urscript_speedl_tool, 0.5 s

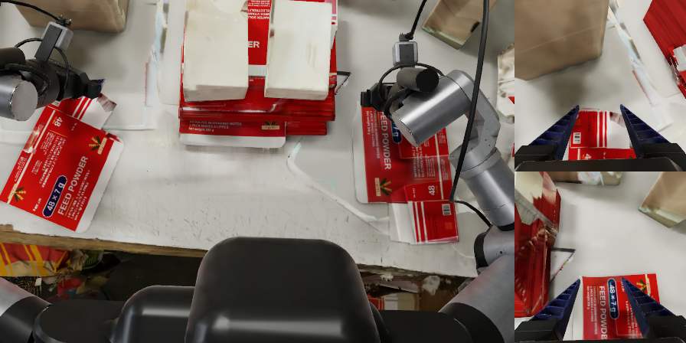R 281 938 339, -1 88 47, 100 0 3, 81. L -374 939 385, 21 83 51, 92 0 -39, 81. Camera 992, 0 98 18, 100 0 0

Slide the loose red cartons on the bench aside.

speedl(in_tool([-0.011, 0.001, 0.080, 0.00, -0.08, 0.00]), a=5) # right
rq_move(58) # right
speedl(in_tool([-0.019, 0.004, 0.075, 0.00, -0.09, 0.02]), a=5) # left
rq_move(56) # left
